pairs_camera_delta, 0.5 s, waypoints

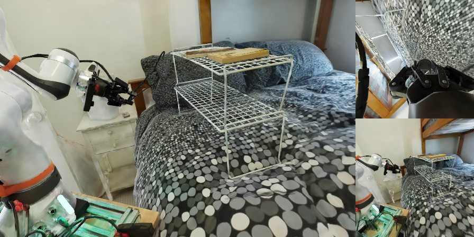R -197 -86 848, 90 31 30, -43 64 64, 51. Camera 475, -13 -89 -43

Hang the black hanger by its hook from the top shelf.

position x=+45 y=-29 z=+34 rotation rx=+0.8 ry=+9.7 rz=-5.9 grip=-40
